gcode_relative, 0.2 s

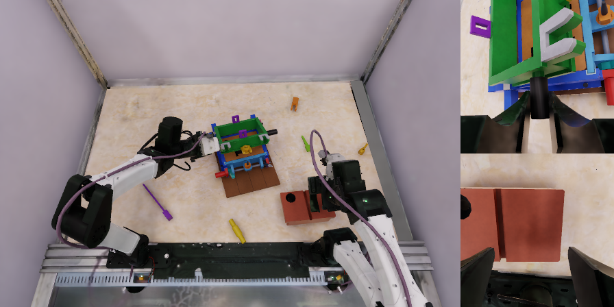R 144 -286 110, 51 5 -86, 10 -100 0, 79. L 339 68 126, 40 -80 -45, -88 -19 -44, 19. Camera -159 -17 945, 49 3 -87, 0 -100 -3

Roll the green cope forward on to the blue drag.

T1 G91 G1 X0.0 Y0.0 Z0.0 A0.0 B0.0 C0.0 S80.4
T2 G91 G1 X-9.8 Y-2.2 Z-11.3 A1.6 B-6.4 C-0.2 S18.1
